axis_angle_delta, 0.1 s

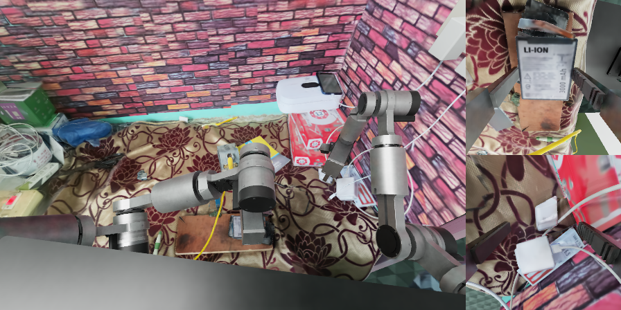R 600 -263 80, 15 -11 -98, 88 -43 19, 81. L 372 -3 89, -1 0 -100, -99 -16 1, 63. Base. Head 7 52. Camera 145 7 687, 61 8 -79, 12 -99 0

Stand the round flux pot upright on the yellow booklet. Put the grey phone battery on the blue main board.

right position: 0.4 -0.7 -1.5; rotation: -0.95 0.02 0.31 1.2; gripper: 8.1
left position: 1.3 0.1 -2.9; rotation: 0.30 -0.17 -0.94 1.6; gripper: 4.4
base: 0.0 0.0 0.0
head: 0.0 -0.1
